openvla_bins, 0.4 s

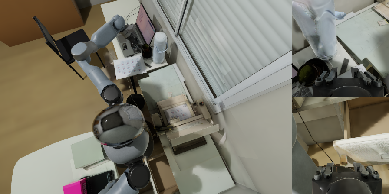R -56 556 1135, 53 -17 83, 35 93 -4, 50. L -40 -403 1190, 52 42 74, -28 91 -32, 34. Camera 1392, 0 -31 -95

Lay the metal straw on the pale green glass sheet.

128 128 128 128 128 128 123 104 55 154 128 123 120 86
